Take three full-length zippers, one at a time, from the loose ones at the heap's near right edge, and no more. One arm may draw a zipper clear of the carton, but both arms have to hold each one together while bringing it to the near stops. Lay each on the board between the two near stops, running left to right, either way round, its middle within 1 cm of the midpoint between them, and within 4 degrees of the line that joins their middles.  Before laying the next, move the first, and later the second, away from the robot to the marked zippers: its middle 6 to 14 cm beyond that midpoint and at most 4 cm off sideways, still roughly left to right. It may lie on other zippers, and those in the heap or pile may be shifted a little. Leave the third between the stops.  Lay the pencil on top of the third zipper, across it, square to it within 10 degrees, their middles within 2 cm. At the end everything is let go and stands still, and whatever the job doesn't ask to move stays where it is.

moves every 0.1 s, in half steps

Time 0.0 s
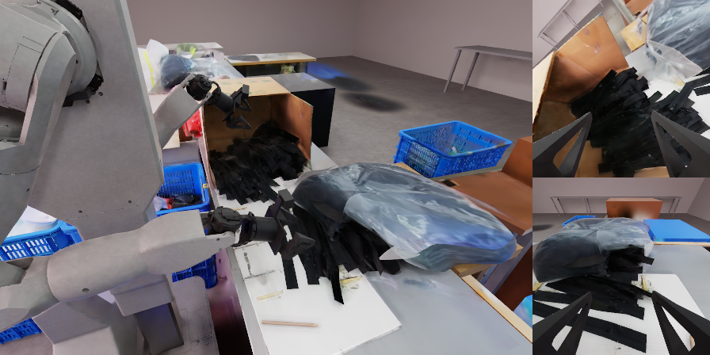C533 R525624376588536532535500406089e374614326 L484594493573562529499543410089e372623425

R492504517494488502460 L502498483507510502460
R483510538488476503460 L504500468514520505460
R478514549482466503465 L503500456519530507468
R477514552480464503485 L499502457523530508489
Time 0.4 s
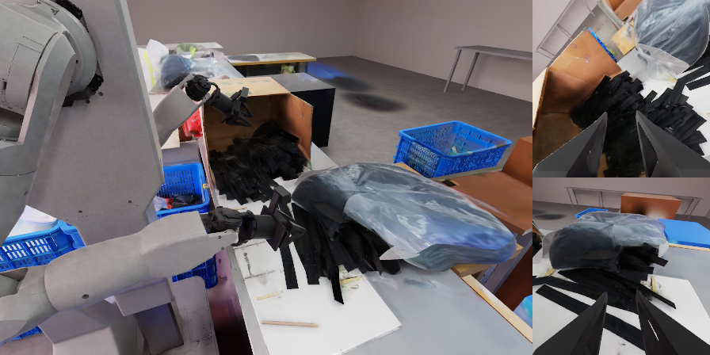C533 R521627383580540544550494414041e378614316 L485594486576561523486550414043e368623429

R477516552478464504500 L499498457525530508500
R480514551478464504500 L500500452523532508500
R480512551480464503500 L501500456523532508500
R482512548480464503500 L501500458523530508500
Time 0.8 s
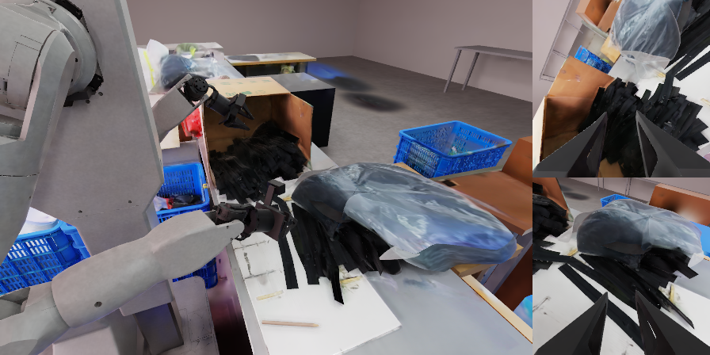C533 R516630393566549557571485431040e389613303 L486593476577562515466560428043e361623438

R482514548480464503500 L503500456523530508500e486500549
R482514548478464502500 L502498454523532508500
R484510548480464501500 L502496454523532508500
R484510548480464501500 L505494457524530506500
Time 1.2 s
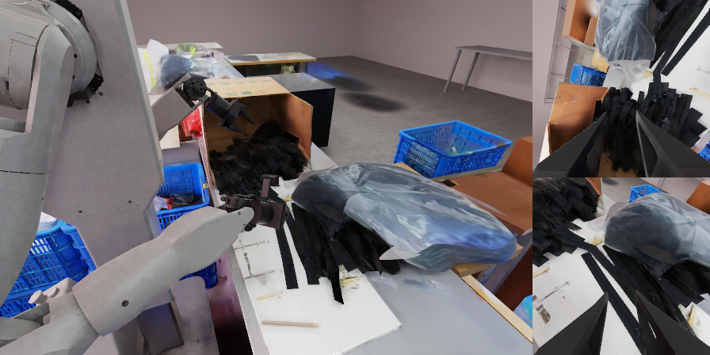C533 R510633403548559565587480454040e406612294 L486593466576565507448566446043e359623448

R487510545480466501500 L506494459524530506500
R486510547480466501500 L503496456522532506500
R488510547480466501500 L504494460522532506500
R490508546480466501500 L506494459524530506500
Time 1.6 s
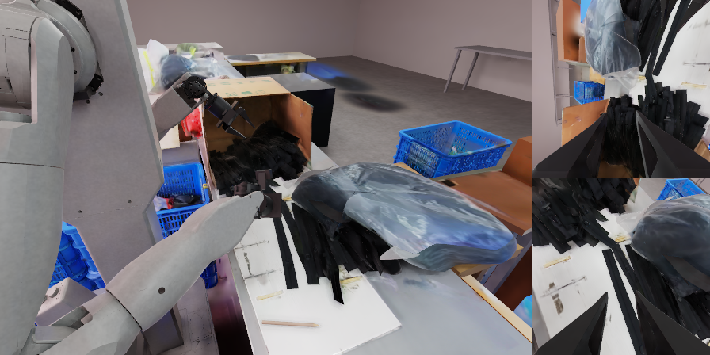C533 R505636413529569566596478481040e424610291 L486593456573568499435569469043e361622457

R494508547479466499500 L506496478515518502500
R496506547479466499500 L503496497506506500500
R499508550480464501500 L500502506
R504510553480462501500
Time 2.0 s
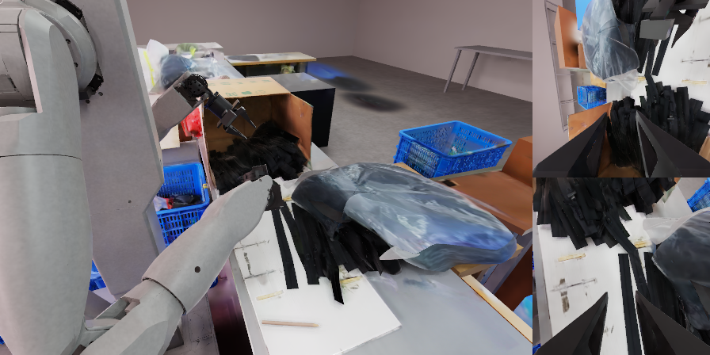C533 R501639421513577563598480505040e442608293 L487592455573569498433570475043e363622461

R512512559477460500500e613492559 Le497496521
R513512565477456500500e617490572 Le498496523
R522512573477454500500e620486586 L501502504
R524510581477452500500e624482599
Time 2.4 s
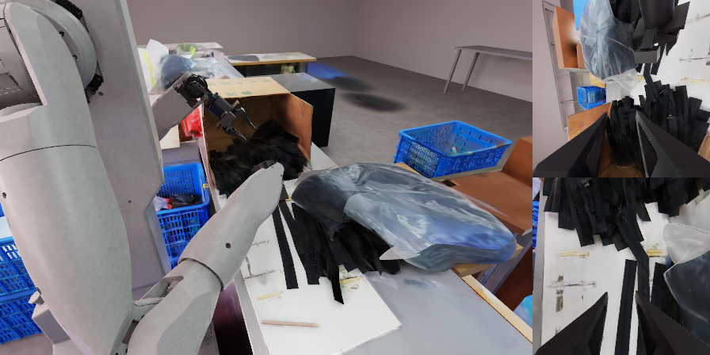C533 R502643429499584554595484528040e458607301 L486593454572569499432570477043e362622464

R531512583475448500500e627476611
R535512586473446501500e626472622
R535512584473448501500e619468626
R534510580475452500500e605466623 Le496496518
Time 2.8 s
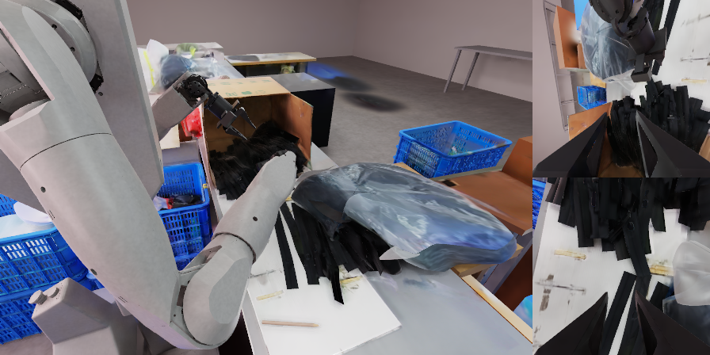C533 R504646438486589542586490550040e472604314 L487592454573569499433570476043e363622464

R532506572477456500500e590468612 Le497496519
R527498555485470498500e564474582
R523494546491478498500e545480567
R513494534494484500500
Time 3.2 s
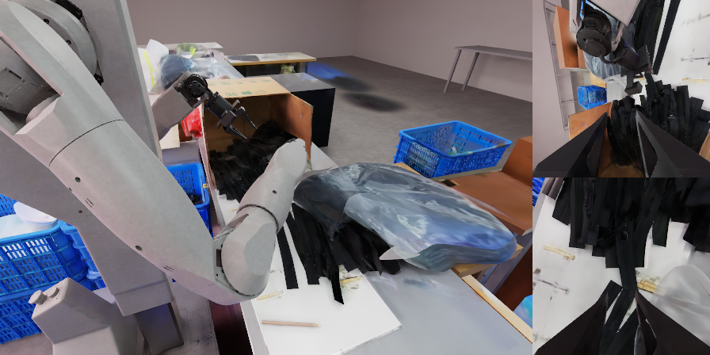C533 R509646447478593531576496565040e482601328 L487592455572569499433570477043e363621466

R506502523494488500500
R501508518494488500500
R503504518496488499500 Le496496518
R502500522496490499500 Le497496519
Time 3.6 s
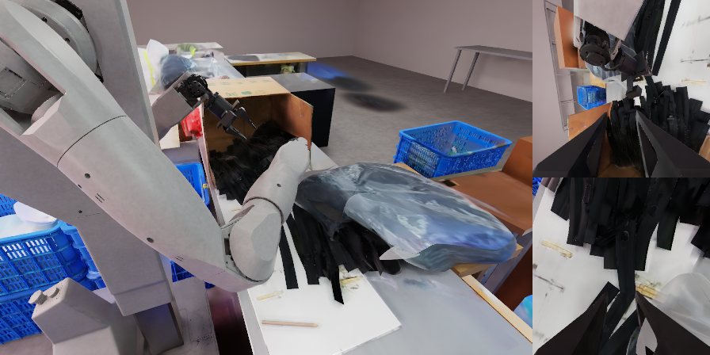C533 R509649448475594525571500570040e485599333 L487592454572569498433570476043e363621467

R506496523498490499500
R503496518498492501500
R499498511
R497500505e509492502
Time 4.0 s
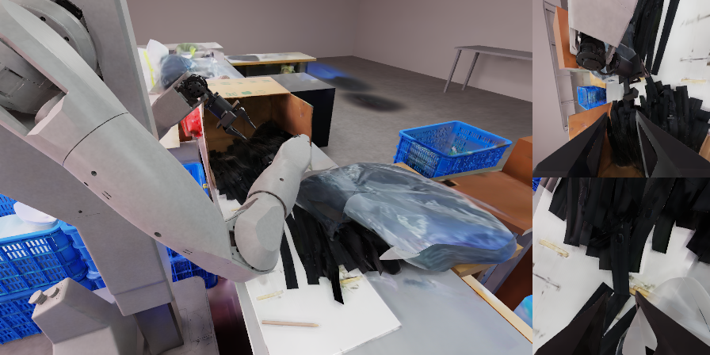C533 R510648451474594523569501573040e486598336 L487592454572569499433570477043e363621468

R495502503e508492500
R499498504
R501498502
hold
hold
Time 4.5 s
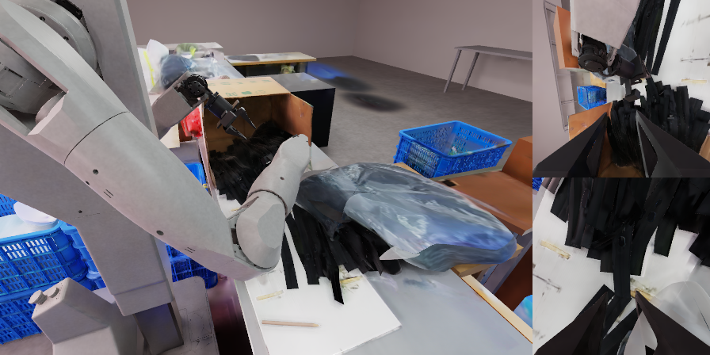C533 R509649451474594523568501573040e487597337 L487592454572569499433570476043e363621468

hold
hold
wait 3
R499506502
R499512502502498499500
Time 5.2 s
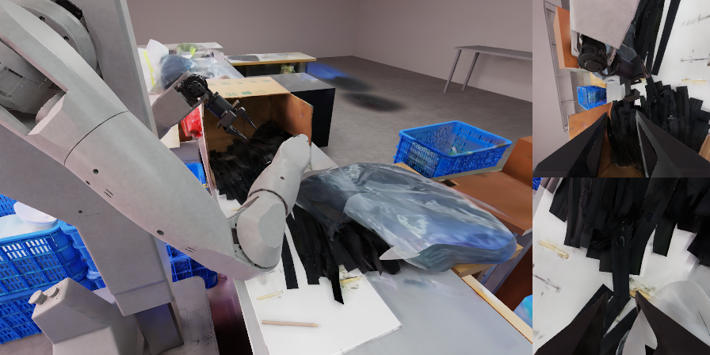C533 R510649451474594523568500573040e487597337 L487592454572569499433570476043e363621468

R497516503
R494516502
R492518502498498501500
R491520505500496500500
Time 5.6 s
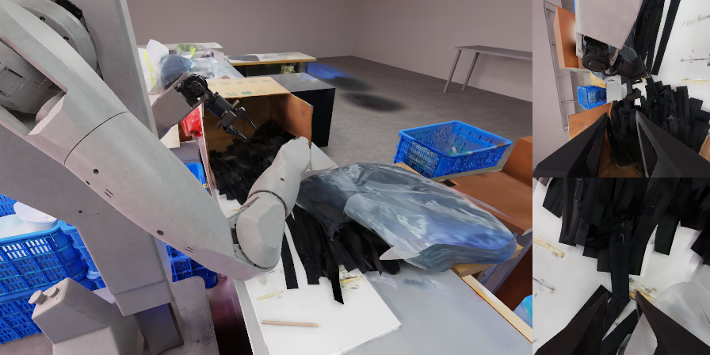C533 R510651451475594523567500574040e487598337 L487592454572569499433570476043e363621468

R493518506
R495516503500496500500
R494518502
R495514503
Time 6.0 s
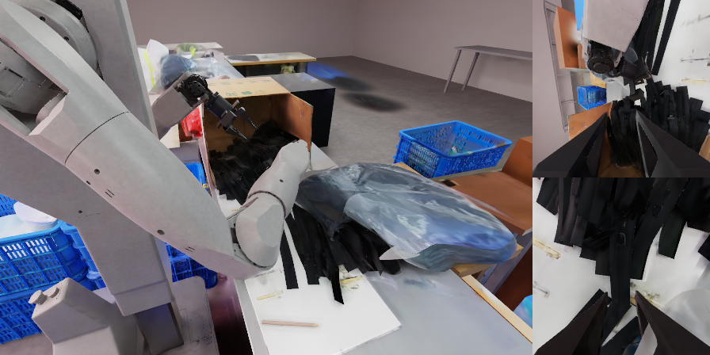C533 R509654452474594523566500575040e486598338 L487592454572569499433570476043e363621468

R497514503
R496516501
R498516501
R498516501
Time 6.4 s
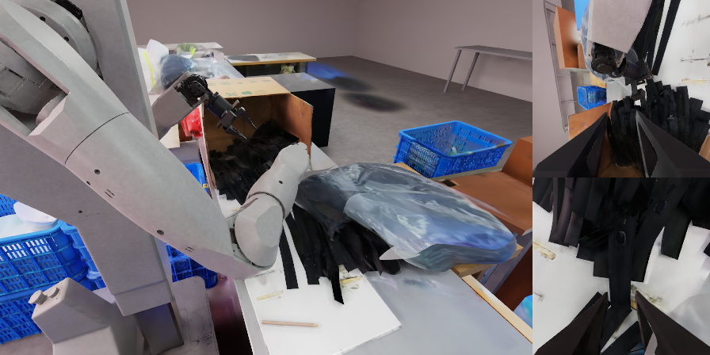C533 R509656452474594523566500575040e486599338 L487592454572569499433570476043e363621468

R498516501
R496516501
R496518501
R496518501
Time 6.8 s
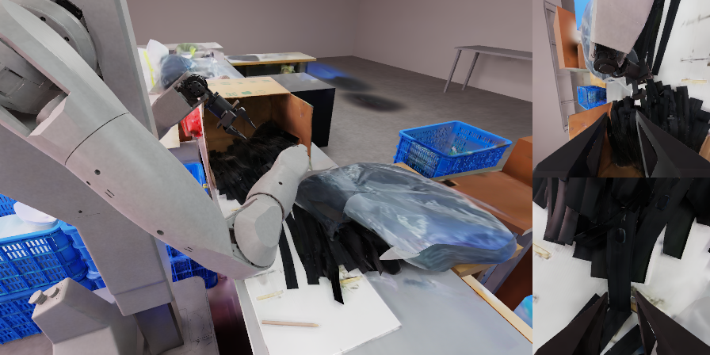C533 R509658452474594523566500575040e485599338 L487592454572569499433570476043e363621468

R500500500
hold
hold
hold
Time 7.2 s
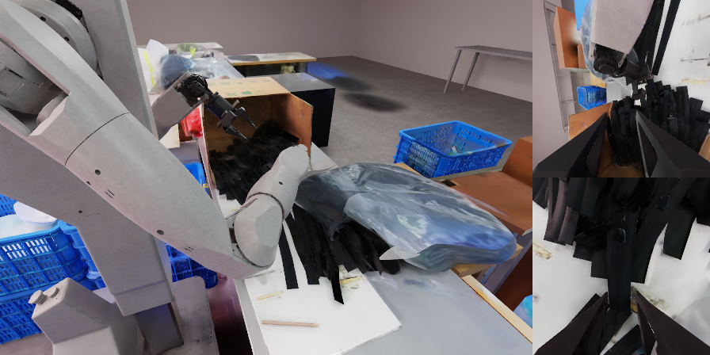C533 R509658452474594523566500575040e485599339 L487592454572569499433570476043e363621468

R499502502500500500460
R499502502500500500460
R498502499498500501470
R499502496498500501470
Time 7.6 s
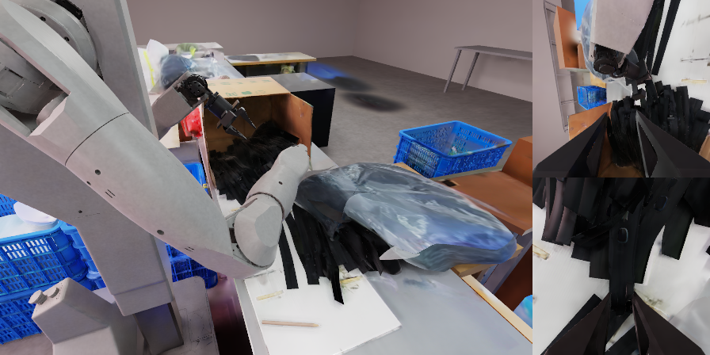C533 R509658453474594523566499575030e485599338 L487592454572569499433570476043e363621468

R499502498500500500470
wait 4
R499490496503502489490
R498480494506504478490
R498472484511506470490
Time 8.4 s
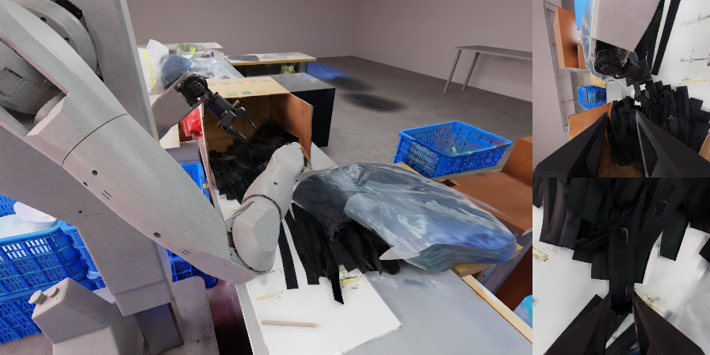C533 R509656453484595526566490574030e484600335 L487592454572569499433570476043e363621468

R505468480512508466490
R510466454509510471490
R512468437508512475490
R519468424508512477490 Le498496515
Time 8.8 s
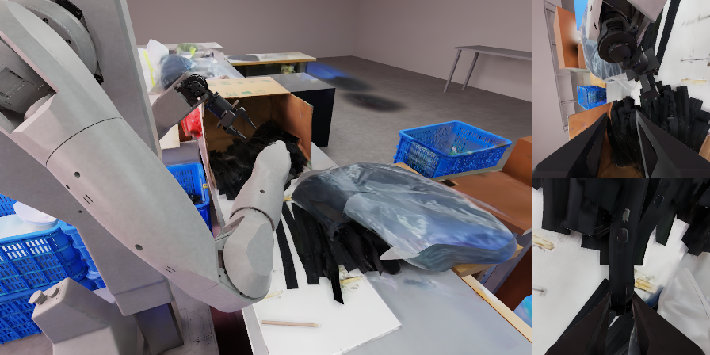C533 R509650445505594533567472569030e482599321 L487592454573569499433570476043e363621468

R520478420503512489490 L500520484498500507500e503498510
R518482419499514498490 L500538469497500513500
R516484421498514501490 L502550460494500516500
R510488452500508500490 L503530474494498510500
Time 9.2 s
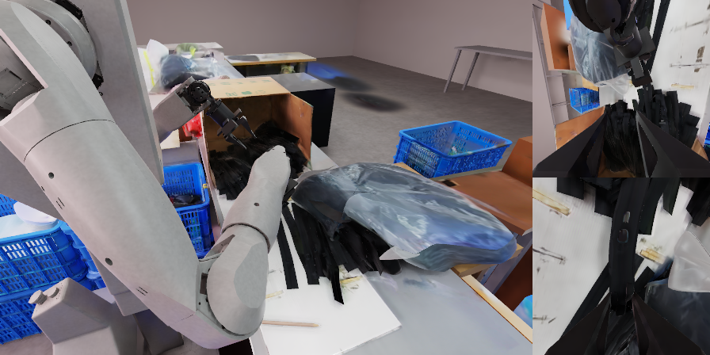C533 R513647430511594532571470564030e480596307 L487599449567574497428564475043e364621468

R505494451499508502490 L503532472495498512500
R507490442499512504490 L502544460494498516500e517504495
R507486428499514504490 L504556447491500519500e521504492
R512494445499510502490e480492458 L504536470495500512500
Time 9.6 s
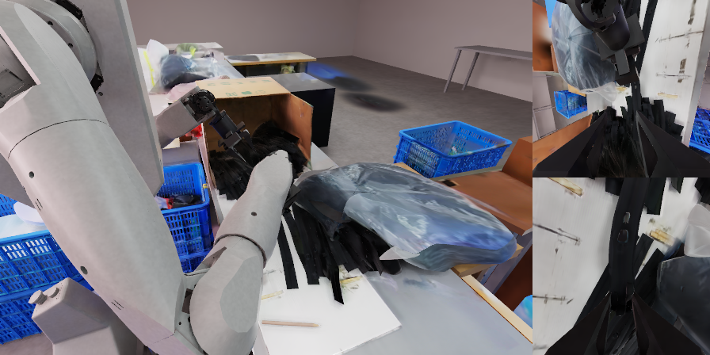C533 R514645419511595531576472559030e477593298 L487608441559581494421555473043e366622466

R504498445497510505490e479494462 L505534474495498512500
R493496442497514511490 L502544460494500516500
R489496426493516514490 L502558446491500521500
R501500444494512508490 L503538466493500512500
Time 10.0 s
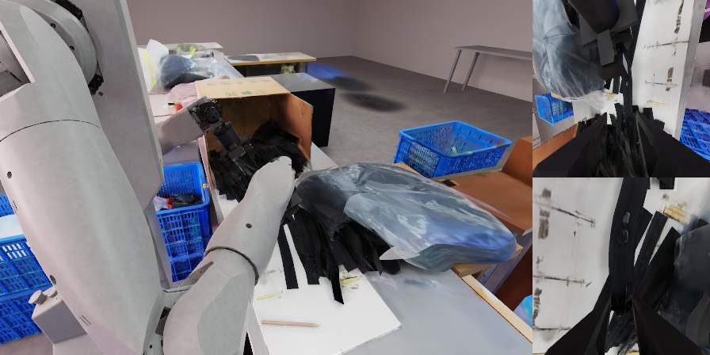C533 R512646407507596527582479553030e473591290 L487616434550586490416545470043e369623463

R501496448494512508490 L504538476495498512500e510502491
R489492445493516512490 L499552473494498516500e510502489
R487492429492518515490e474486457 L499570465492500523500
R496500447494512508490e476494471 L498546478493500514500
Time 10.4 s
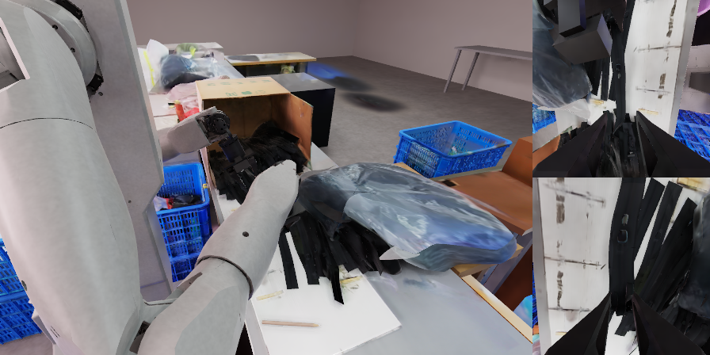C533 R512644396502598522588488546030e470588284 L487626429540591488412535468043e371623460

R486514456496508509490 L498544484493500514500
R471522454495508512490 L493558488493500519500
R471520448495508512490 L493572489492500523500
R488514456496506507490 L495550491494500516500
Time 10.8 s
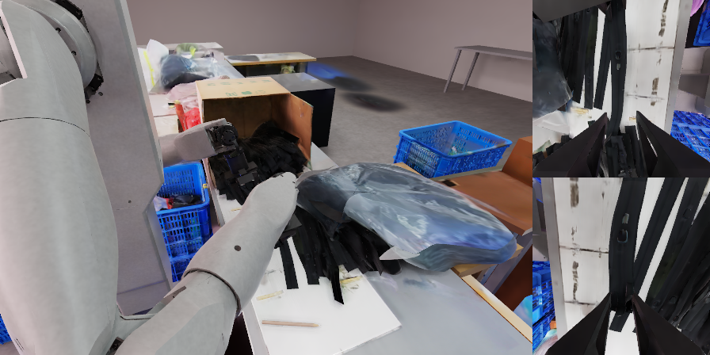C533 R506649387495598519591497542030e466587278 L486637427529594483408523467043e371623458

R491516473499502504490 L496538493495500512500
R486520485501498504490e477508492 L496534493496500509500
R485520490e478510496 L497536495496500509500
R482524488499496504490 L497532495496500509500e505500509
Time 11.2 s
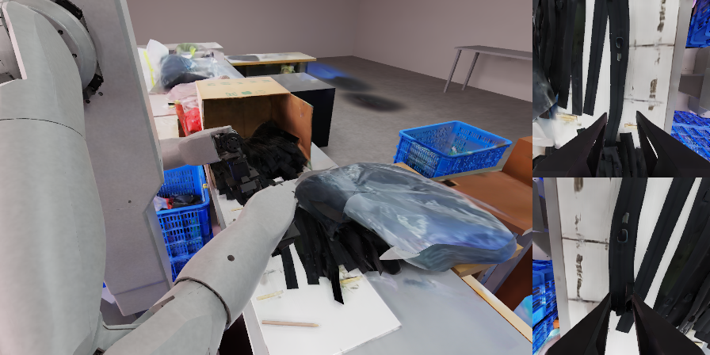C533 R504652383493598518591499542030e463587276 L485644426523595481407516467043e372624457

R485518492 L497524495496500507500e506498513
R496512493 L498518501498500507500
R497508495502498499490 L499516502
R497508495 L500516500499498504500
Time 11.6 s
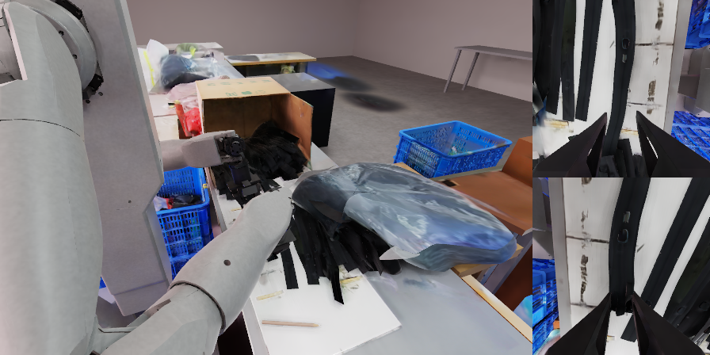C533 R502655382492598518590500543030e461587275 L485647426520596479406512467043e373624459

R496510493501498502490 L497516497497500505500
R497510495 L497518497498500507500e505498511
R501504498e490506501 L499510498e506498513
Re492506500
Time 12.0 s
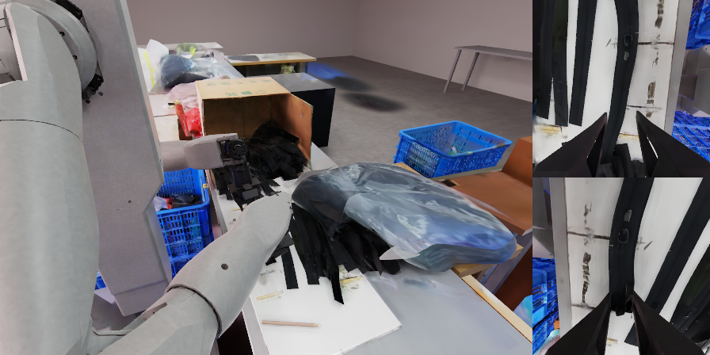C533 R501657381491598518590501543030e460587274 L485649425517596478406509467043e374623460

hold
R501496504
R503496503
R502496501
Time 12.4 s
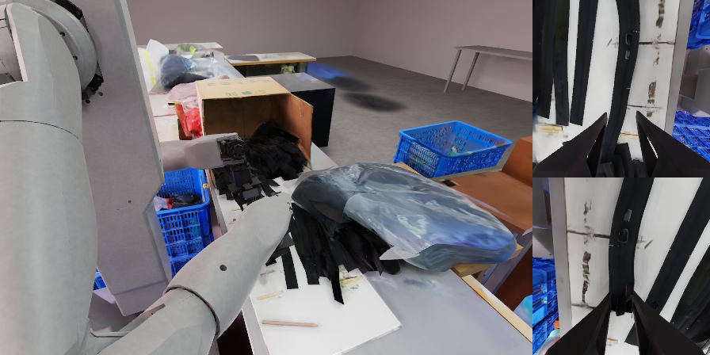C533 R501657380491598518590501544030e459587274 L485649425517596478406509467043e374623460

R502498501
hold
L502506499499502502500
L504510501496504507500
L509512502496506509500
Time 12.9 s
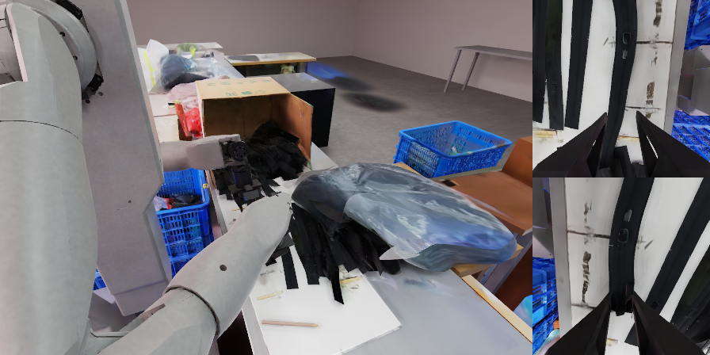C533 R501657380491598518590501544030e459587274 L485651425513596476405505468043e375623461

L514510505496506509500e534496528
L513506503498504507500e532494533
L508508506
L505512509
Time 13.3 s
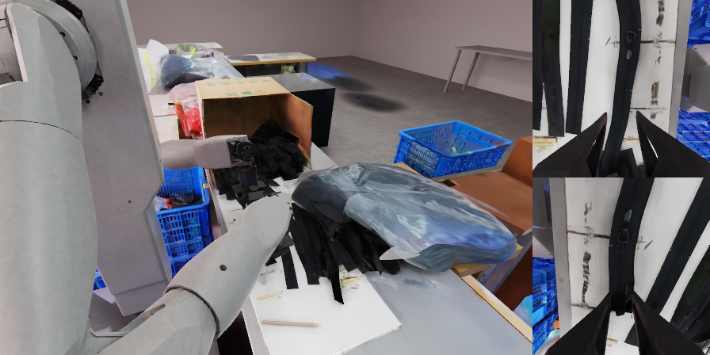C533 R501657381491598518590501544030e459587274 L487652425508596474404500471043e380623464

L498518501
L498520499e499496521
L497518497e502494524
L497516503
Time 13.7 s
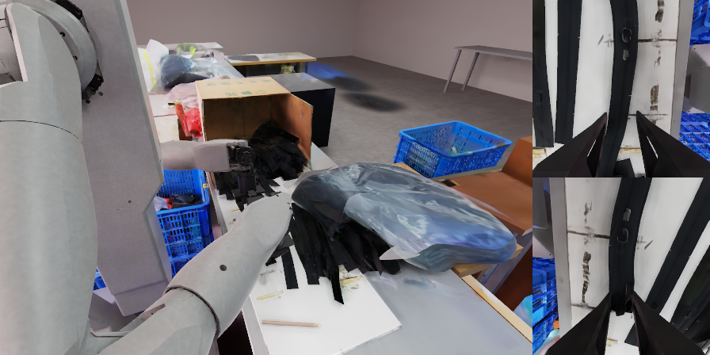C533 R501657381490598518590501544030e459587274 L486656424507596473404499471044e379622467

L505510511
L503510503
L502510499
L499510498e504496515
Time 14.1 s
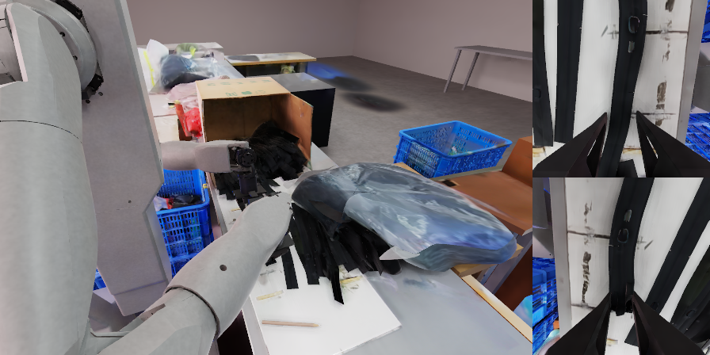C533 R501657381490598518590501544030e459587274 L487658425508596475405500470044e379622468

L499510498e503496518
L499508504
L502504506
L501504504
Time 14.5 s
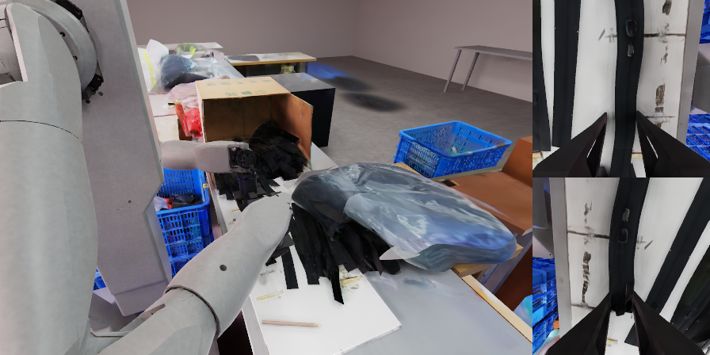C533 R501657381490598518590501544030e459587274 L486658425508596474404500471044e380622469

L501504504
L501504504
L499504504
L501504504
L501504504
L500500500
hold
L500498500
L500496500
hold
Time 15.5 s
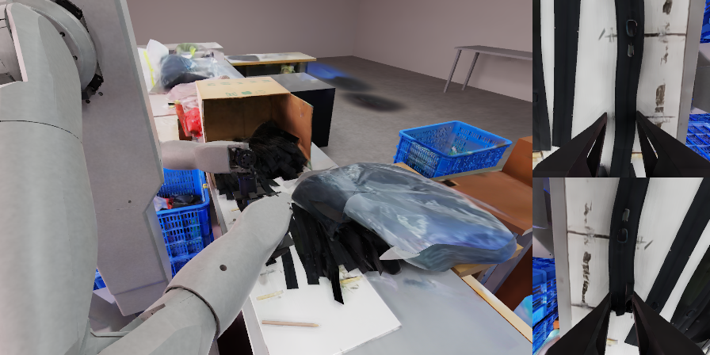C533 R501657381490598518590501544030e459587274 L486658425508596474404500471044e380622469

hold
hold
L500496500498500501460
L499498498498500501460
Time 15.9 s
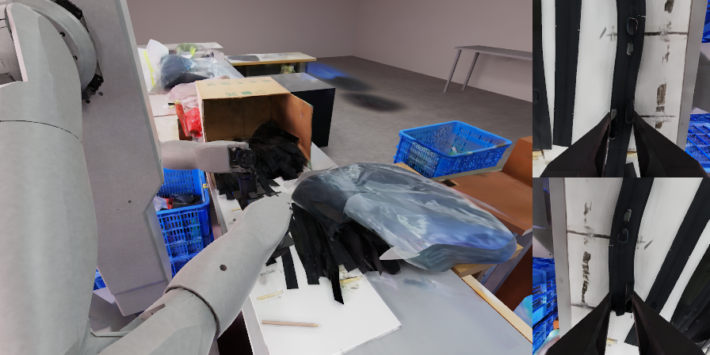C533 R501657381491598518590501544030e459587274 L487658425508596475404500470033e380622469

L499498498498500501469
L499498496500500500469
L499498496500500500470
R503474489 L505468486
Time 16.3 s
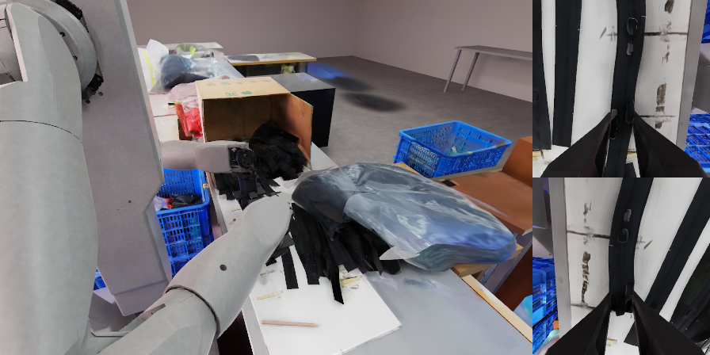C533 R501657381490598518590501544030e459586273 L486658425507596475405499470032e380622469

R508448475 L508440477
R509440448 L512426451
R507448428499498498490 L513430434498496494490
R496482416 L502468423497492497490
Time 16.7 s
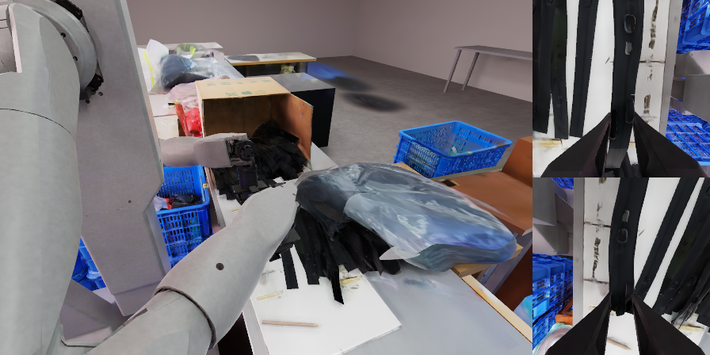C533 R503645372491598520590499545030e459578266 L487647416509596475405501468032e385622468

R487508421 L492500425498492499490
R484518434 L487518437499494502490
R488514462 L490514463e483510445
R493518483 L498518484e479510444
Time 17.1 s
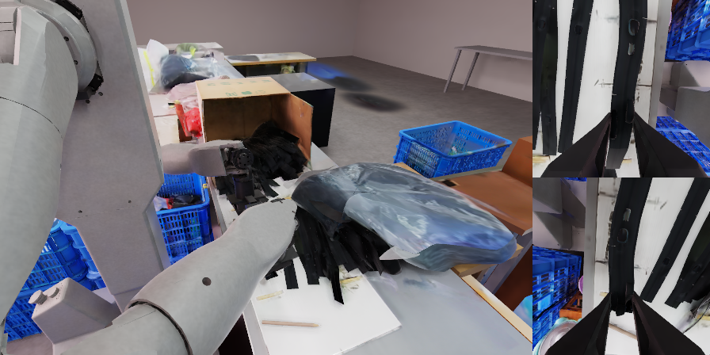C533 R501648362490598519589500545030e456570259 L486648406509596475406500465032e384623460

R500526492 L502526491
R500530494 L495534489
R497528495 L494528493
R495524495 L499520496e481504460
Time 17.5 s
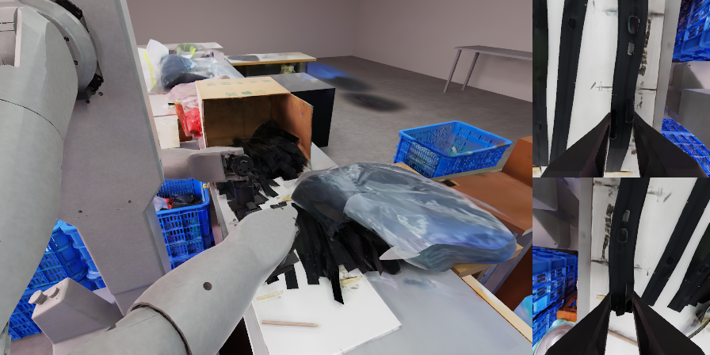C533 R501652362491598519589500545030e455571259 L486653406509596475406500465032e381624455

R499518496 L499516496e481504453
R500518494 L497516490
R500518492 L494516487
R497518495 L498516494
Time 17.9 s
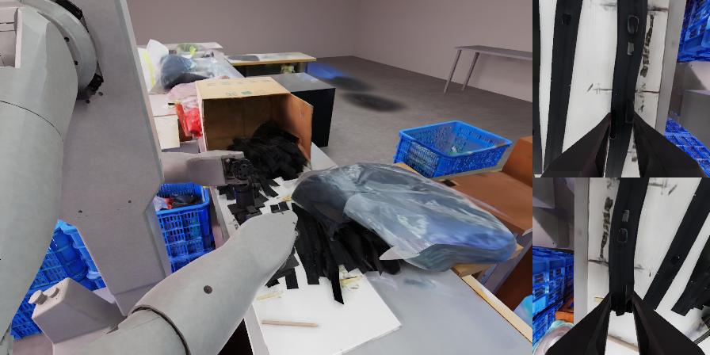C533 R502654361491598519589500545030e455572260 L486656405509596475407500464032e379625449

R497514497 L501510496e490500470
R499508496 L499506498e490500472
R501506496 L498502494
R498504494 L496500493
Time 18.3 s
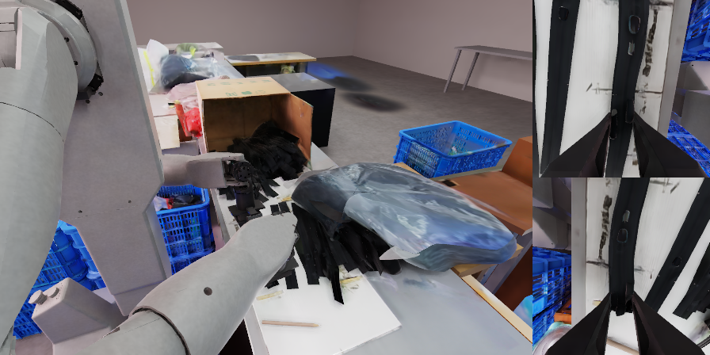C533 R502655362491598519589499545030e455573260 L486658405509596475407500464032e378625446

R497504497 L499500496
R497504497
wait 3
R500500500500498500514 L500498500500498500514
R500498500500498500514 L500498500500498500513
R500496500500500500513 L500496500500500500512
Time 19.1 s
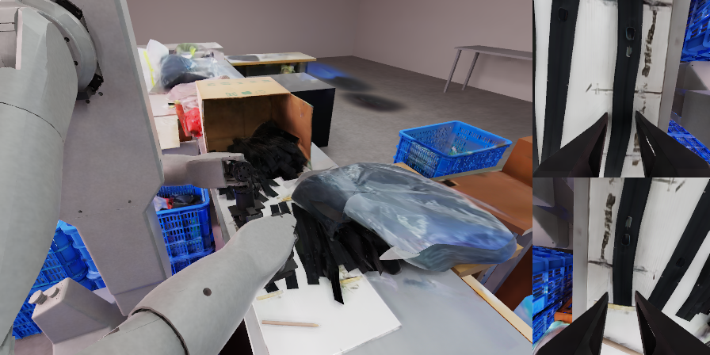C533 R501656361490598519589500545040e455573260 L486658405509596475407500464042e378625445

R502494499 L500494500e495500481
R501464502 L501460502e504500482
R499436504 L499426498
R493442527502504501500 L503414512501500489500
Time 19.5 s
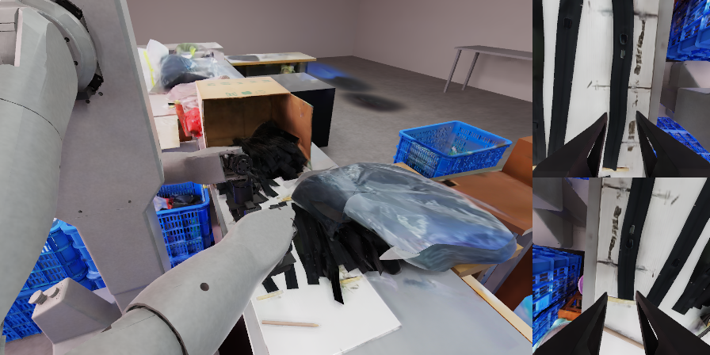C533 R500650361489598519589501546042e455571259 L484649405508596475406499465043e378625444

R492468546504508501500 L514422538507500480500
R483482560507508502500 L507438550509498479500e482500509
R473492567507506502500 L502448555509498479500e474500505
R474500567507508502500 L498448548507500480500
